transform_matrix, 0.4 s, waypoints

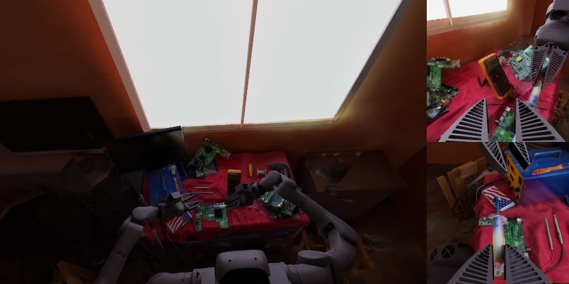R 412 -11 172, -4 69 -72, 100 3 -2, 17. L 439 146 227, 44 -75 -50, -85 -52 2, 42. Camera -58 60 1324, 63 -1 -78, -6 -100 -3
right matrix: -0.010 0.999 -0.036 0.412 0.719 0.032 0.694 -0.011 0.694 -0.019 -0.719 0.172; gripper: 0.017
left matrix: 0.274 -0.853 0.445 0.439 -0.415 -0.522 -0.745 0.146 0.868 0.020 -0.497 0.227; gripper: 0.042

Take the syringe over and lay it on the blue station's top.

right matrix: -0.113 0.987 -0.112 0.428 0.697 0.159 0.699 0.034 0.708 0.001 -0.706 0.203; gripper: 0.000
left matrix: 0.110 -0.978 0.177 0.417 -0.490 -0.208 -0.846 0.116 0.865 0.006 -0.502 0.239; gripper: 0.044
